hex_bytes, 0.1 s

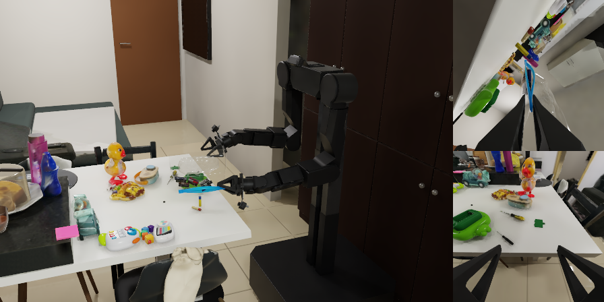R -101 738 2010, -87 37 -31, -34 -1 94, 99. L -27 747 1640, -99 -6 -13, 13 -71 -69, 12. Camera 820, 0 34 94, 100 0 0

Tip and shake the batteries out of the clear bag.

80080080080080080002B8078037FA7FB814763FFF
